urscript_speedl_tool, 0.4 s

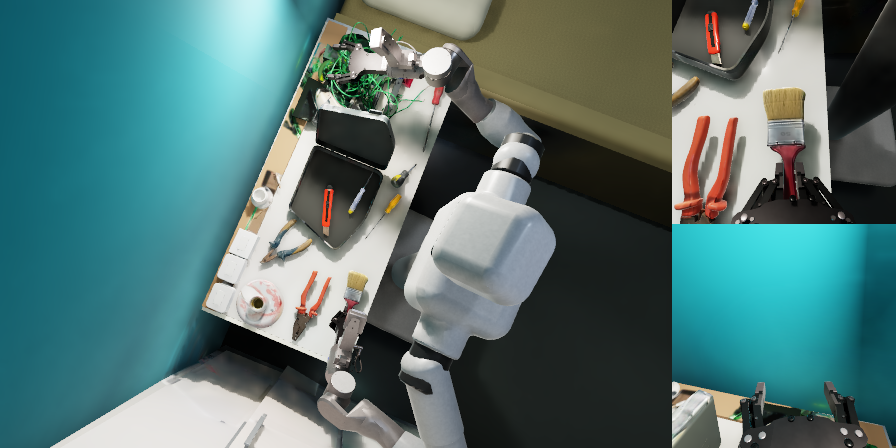R -3 1145 548, -95 28 17, 17 -3 98, 70. L 36 1354 -83, 16 74 66, 95 6 -30, 14. Camera 1397, 0 99 12, 100 0 0

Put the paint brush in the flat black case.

speedl(in_tool([0.000, 0.000, 0.000, 0.00, 0.00, 0.00]), a=5) # right
rq_move(2) # right
speedl(in_tool([0.016, -0.007, -0.016, -0.02, 0.06, 0.00]), a=5) # left
rq_move(255) # left
